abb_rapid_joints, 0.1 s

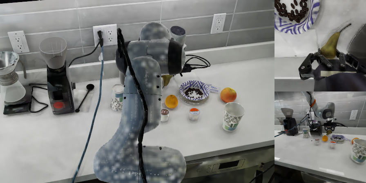R joints -3 45 -12 -88 25 147 -39, 759 -160 31, 30 5 -95, -17 98 0, 66. Camera -456 9 962, 76 0 -65, 0 -100 0
MoveAbsJ [-3.4,44.9,-11.6,-88.3,25.2,146.9,-38.9], vmax, fine, tool0;
g_MoveTo 65.6;

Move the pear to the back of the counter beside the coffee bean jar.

MoveAbsJ [-3.9,46.6,-11.1,-85.9,25.0,147.1,-38.8], vmax, fine, tool0;
g_MoveTo 40.4;
